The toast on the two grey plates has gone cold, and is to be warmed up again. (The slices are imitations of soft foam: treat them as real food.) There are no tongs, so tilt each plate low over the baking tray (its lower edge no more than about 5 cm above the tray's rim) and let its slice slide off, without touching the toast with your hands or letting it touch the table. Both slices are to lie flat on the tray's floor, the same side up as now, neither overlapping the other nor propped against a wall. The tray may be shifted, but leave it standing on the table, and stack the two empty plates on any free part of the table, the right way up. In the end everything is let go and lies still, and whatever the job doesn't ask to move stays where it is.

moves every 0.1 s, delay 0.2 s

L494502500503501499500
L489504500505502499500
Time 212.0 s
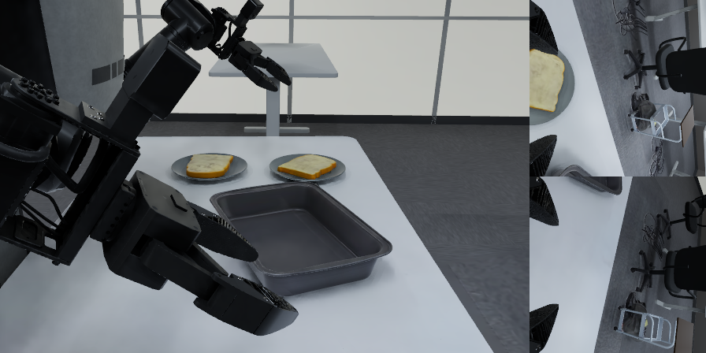C521 R507566350575559530535503406093e408557388 L517565570575557467462498408093e406554545

L473511501511504498490
L461514501517507496490
L446522501521508496481e428479474
L439524502524509495485e421466473
L432528503526510496480
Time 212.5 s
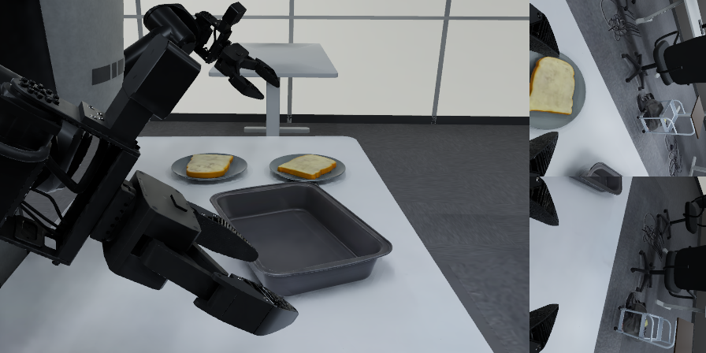C521 R507566350575559530535503406093e408557388 L506568570577558472454519413084e392551538

L432529503526509496486
L432529503525508496480e436434495
L430530500525510498486e447432503
L430532498525511498480
L432529499525511497486
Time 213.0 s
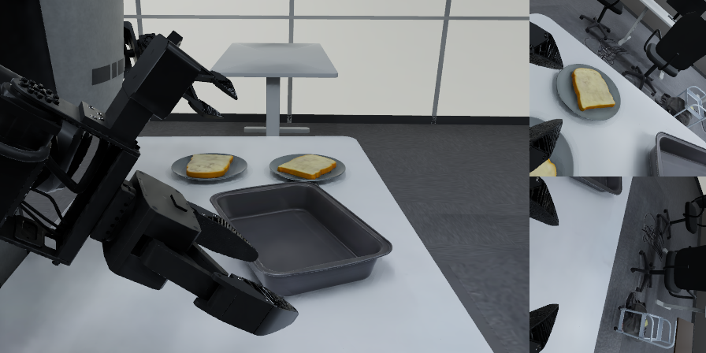C521 R507566350575559530535503406093e408557388 L477578572582556486447563443058e359529529

L433527500525510497480e481456502
L433526500525510496486e484458503
L440529498521510497484
L445533498517508498490
L462534500509503499493e500497507
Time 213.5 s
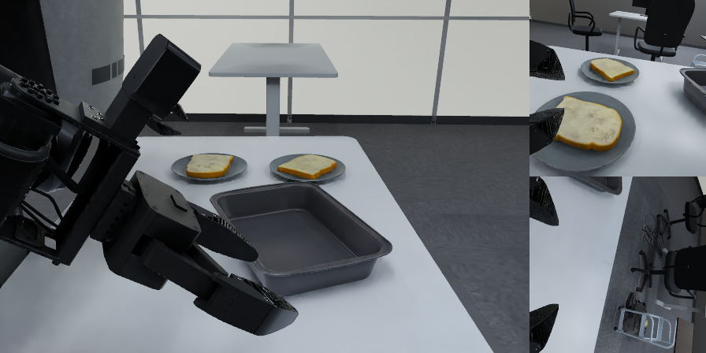C521 R507566350575559530535503406093e408557388 L446591573586551496449585489032e347508530

L475537499e503501516
L487526496
L493514497
L500504500e501496510
Le500495510
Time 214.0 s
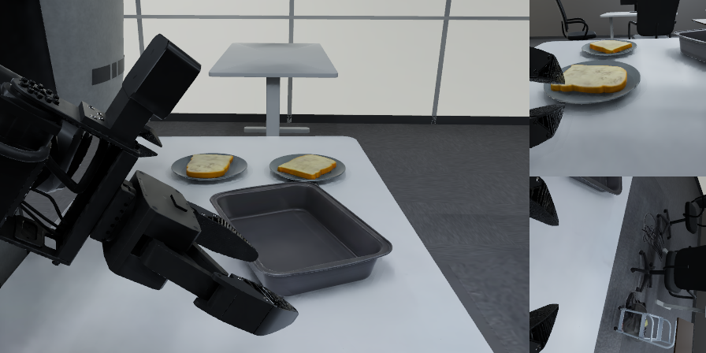C521 R507566350575559530535503406093e408557388 L431605573586551498449586501023e347507533

L499501498
hold
hold
hold
hold
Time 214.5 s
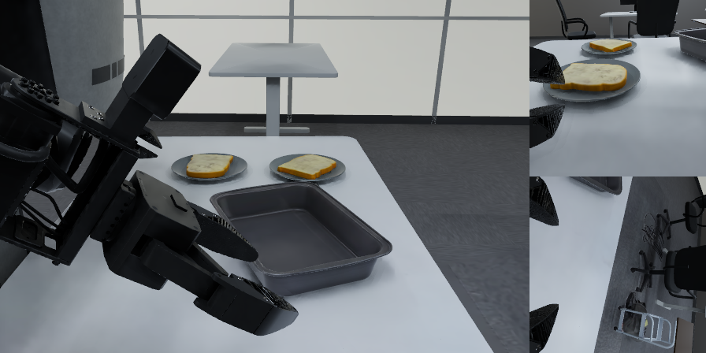C521 R507566350575559530535503406093e408557388 L431606573586551497449586502023e348506536

L501502500
L503504499
L507510498e503500514
L511515497e505501519
L513519493
L514519494
L517513497e507508514
L517508498e506502517
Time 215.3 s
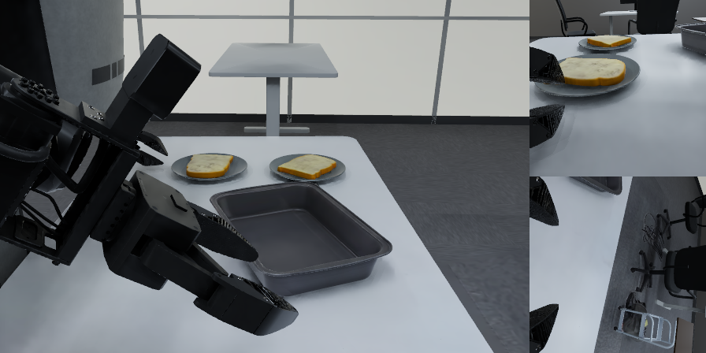C521 R507566350575559530535503406093e408557388 L435612572586550498450586502023e350507541

L515505496
L515503496
L511500499500500499477
L506500499500500499477e502499507
L501500500500500500485e501497507
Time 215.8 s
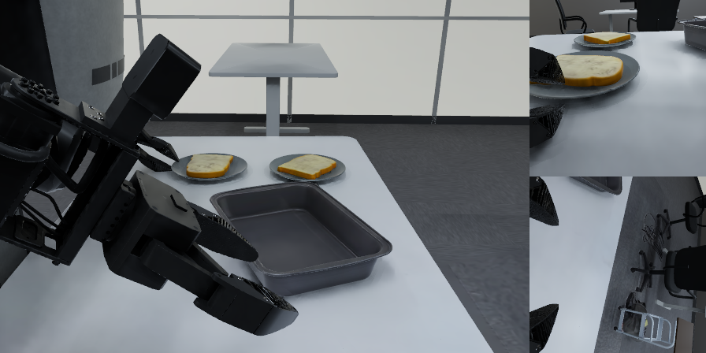C521 R507566350575559530535503406093e408557388 L442615571586550498450586502020e352510545

L500500498
hold
hold
hold
hold
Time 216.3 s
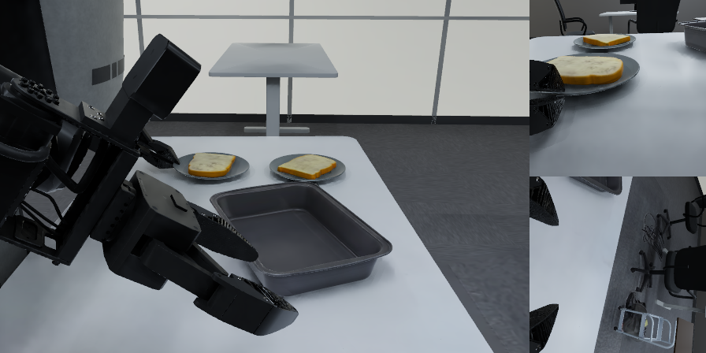C521 R507566350575559530535503406093e408557388 L444614571587550498450587502004e352509547

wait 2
L499500500
L499499500500500499498
L500489499500501495498
L500480499500501491498e500491508
L506471494500503493498e498480512
L512467486500507497498
L520463478500510498498
L523464477501511499498
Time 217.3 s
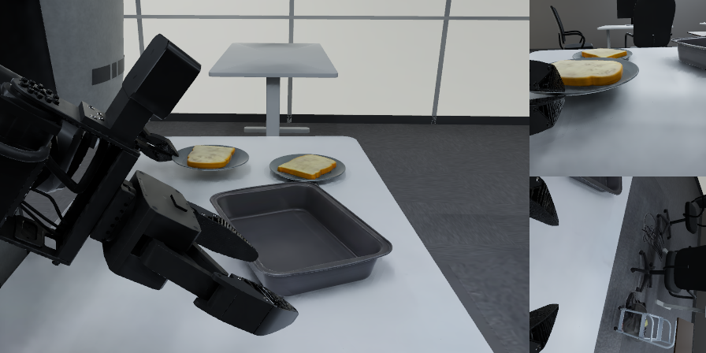C521 R507566350575559530535503406093e408557388 L444607569590543494457590503003e352505549

L529472471501514499498
L533479467501516499498e510490524
L538487462501518500498e516499529
L539491458501520500498
L541492456500520499498
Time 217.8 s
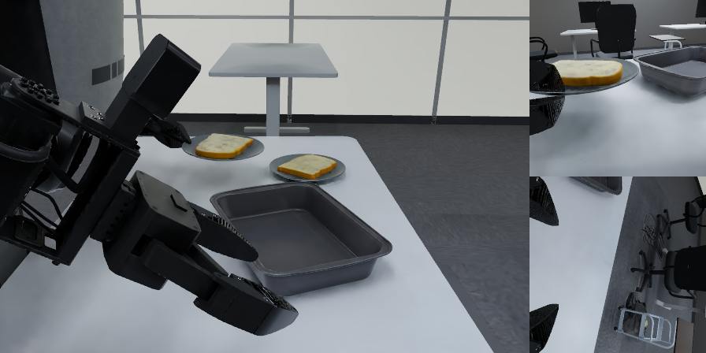C521 R507566350575559530535503406093e408557388 L456595554586545475457589514003e354497556

L543492457500520499498
L543492456500520499498
L542492455500520499498
L541492455500520499498
L541492455500520499498
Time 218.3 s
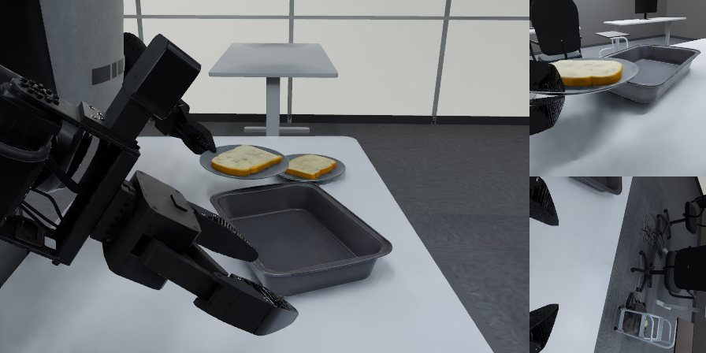C521 R507566350575559530535503406093e408557388 L474594533571548448462588529003e369503571

L541492456500520499498
L541493457500520499498
L536494462501518499498
L531495467501516500498
L521496477500511500498
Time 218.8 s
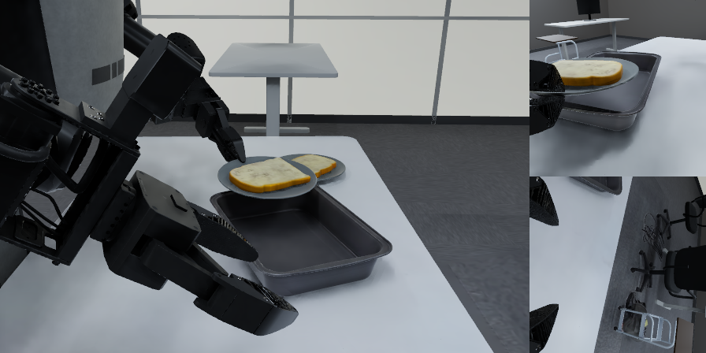C521 R507566350575559530535503406093e408557388 L491592510549549428473587541003e396512585

L516496487500507499498
L508498494
L506496498
L503497500
L502497500
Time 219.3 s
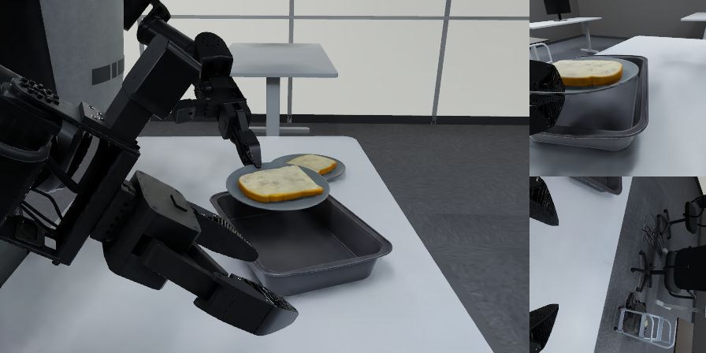C521 R507566350575559530535503406093e408557388 L498592501538550422479587545003e413515587

L503497500
L503497500
L502497500
hold
hold
hold
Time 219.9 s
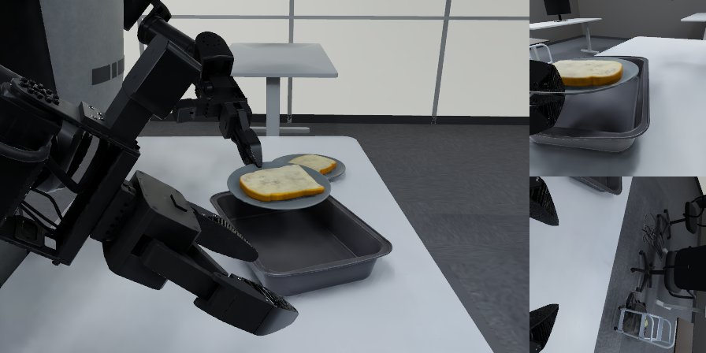C521 R507566350575559530535503406093e408557388 L499591501538549422479587545003e413515588

hold
L501500499501500500498
L501499498503500501498
L502498494507500503498
L504497491510500504498
L505495488512500504498
L506494486514501505498
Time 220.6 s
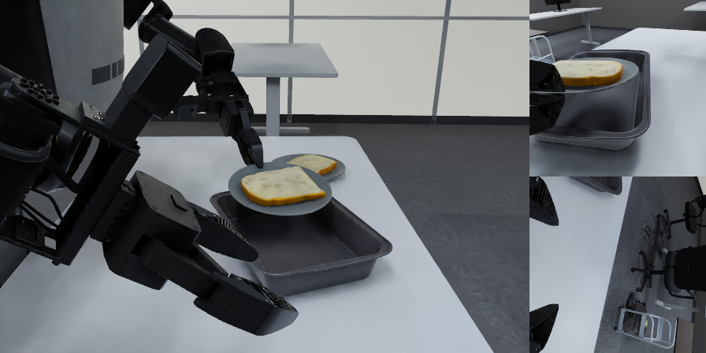C521 R507566350575559530535503406093e408557388 L499591501537556426476583551003e414515588

L505492484513501505498
L506490485513501504498
L505488485511500504498
L506486485510500504498
L506485486509501503498
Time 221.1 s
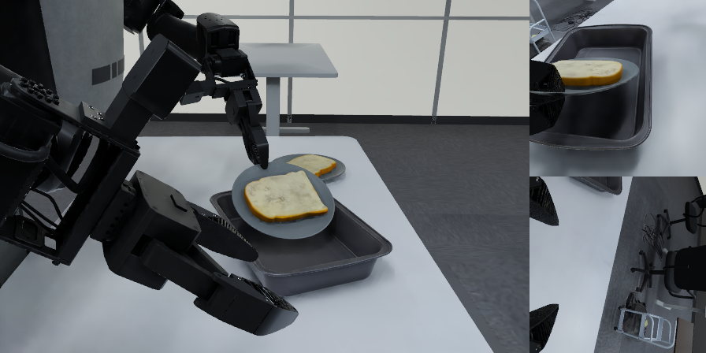C521 R507566350575559530535503406093e408557388 L501590496531576443469564570003e420518586

L506484486508501503498
L505484487508500503498
L505484487508500503498
L504486487507501503498
L505487488507501502498
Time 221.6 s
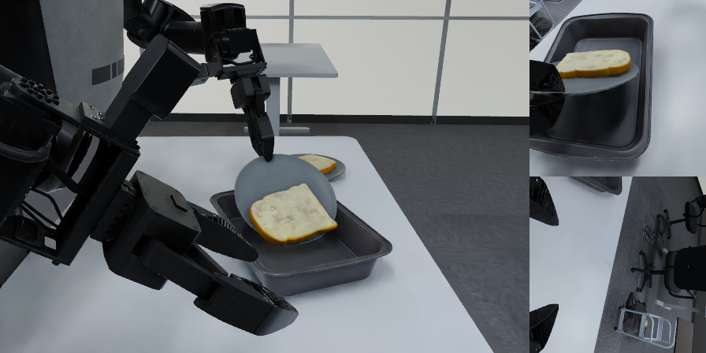C521 R507566350575559530535503406093e408557388 L503584491525588458464548580003e428526581

L503490492505501501498
L502493494
L499496503501500501498
L496497509
L495497515502500500498
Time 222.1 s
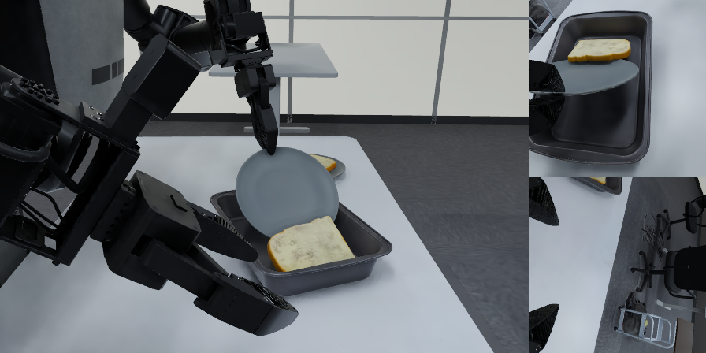C521 R507566350575559530535503406093e408557388 L504579488521591466464540584003e435531576

L494498517
L493498516
L494498517
L493498517
L493498518
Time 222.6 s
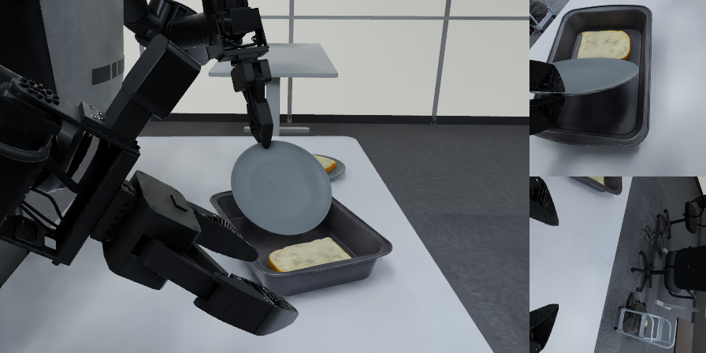C521 R507566350575559530535503406093e408557388 L502578495521592466464539585003e432526580

L496499511
L499500505
hold
hold
L498500503499500499498
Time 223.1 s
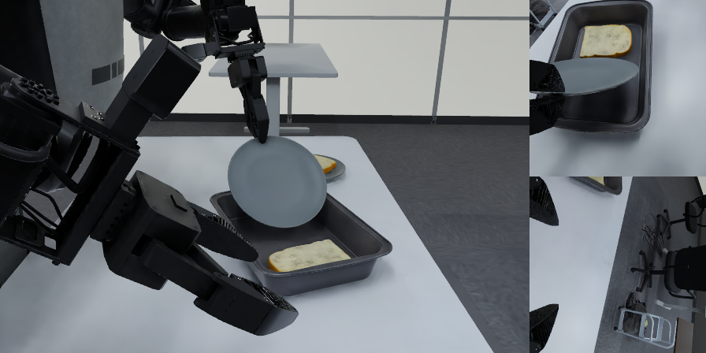C521 R507566350575559530535503406093e408557388 L500577500521592467464539585003e428518585

L497498506497500498498
L494498518493499497498
L492496519491500497498
L487495528489500495498e448498499
L491496521491499496498e454516492
L486504536489496496498
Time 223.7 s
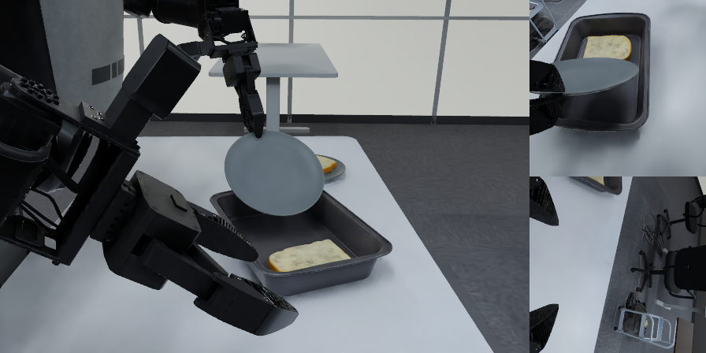C521 R507566350575559530535503406093e408557388 L497575504525586455468552579003e419509590

L476507542484498493498
L466520555484495495498
L463525556486495495498
L461527554487495495498
L461526553486495496498
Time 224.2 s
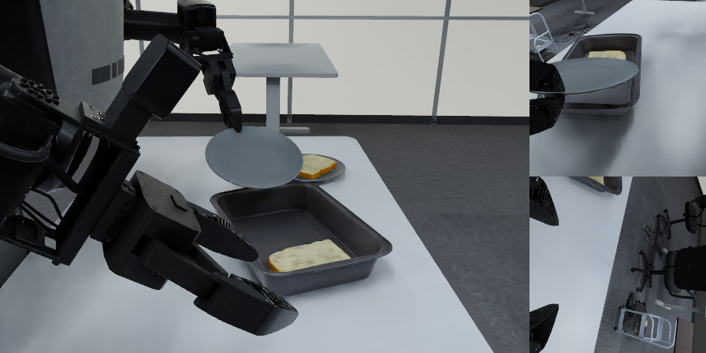C521 R507566350575559530535503406093e408557388 L485578522533569435474573564003e392519580

L464523552486495495498
L467521552486495494498e491488503
L468525546487497494498e494467521
L457538546489500496498e502465527
L460550532493502499498e511482520
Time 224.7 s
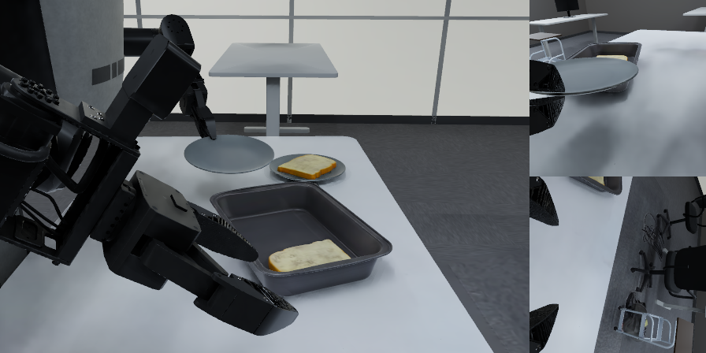C521 R507566350575559530535503406093e408557388 L470589544542550424478587545003e384527570

L469555517496502502498e518500511
L484545503500501504498
L499530498502500502498
L502520499503500502498
L501515500504500502498
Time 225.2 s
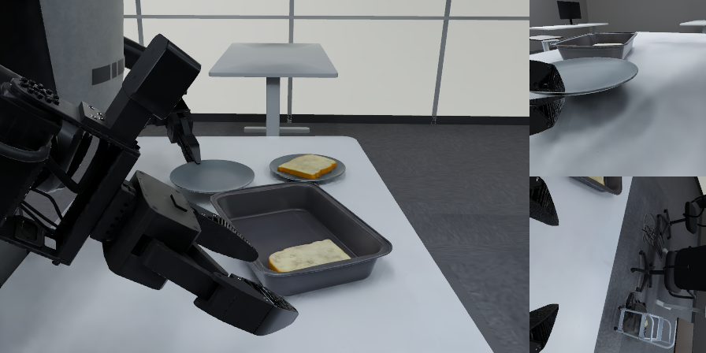C521 R507566350575559530535503406093e408557388 L459610555542545421479589540003e388523576

L500508499502500501518
L499504499501500501518
L500502500500500500515
L500501500500500500507
hold
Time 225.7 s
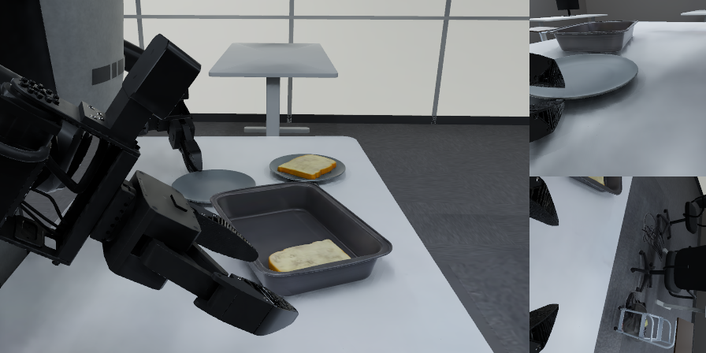C521 R507566350575559530535503406093e408557388 L460614555541548423478588543017e389525576

L499502500
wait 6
L499500501
L498500503
L495499508
L492499513
L490493516
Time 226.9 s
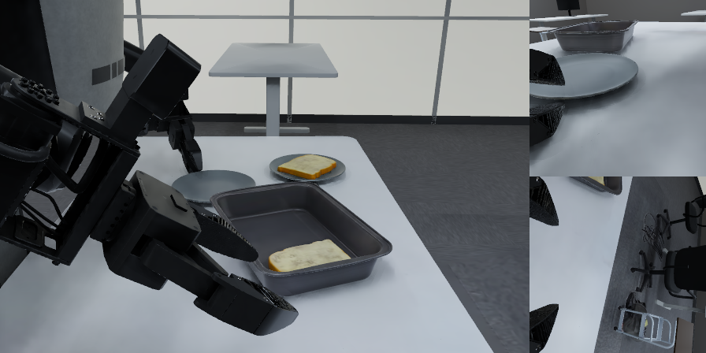C521 R507566350575559530535503406093e408557388 L459615556541548423478588543021e389524576

L490487517
L494472518500499500500
L497460517
L515465522501495500500
L531476528501491500500
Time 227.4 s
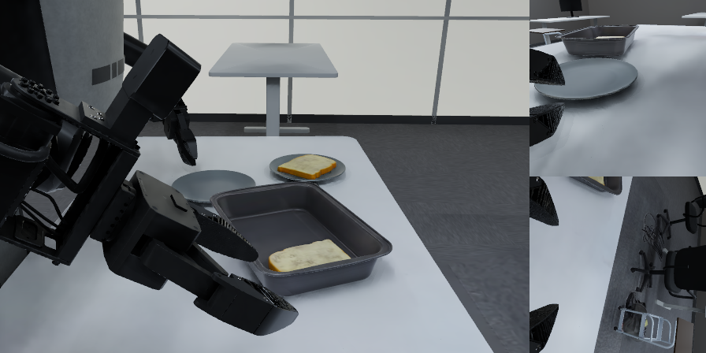C521 R507566350575559530535503406093e408557388 L455607563542548423476588542021e389520579

L547486534501488499500e522502510
L556492538501485499500e530505511
L558495539501485500500
L558496538501485500500
L559496536501485499500
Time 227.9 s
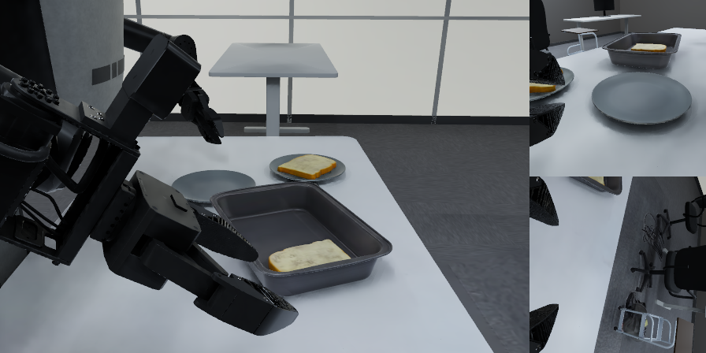C521 R507566350575559530535503406093e408557388 L475599578556549433468587537021e396518582

L557497534500485499500
L545510516500490499500e533507502
L534522500500496499500e530508499
L513523494
L508509496
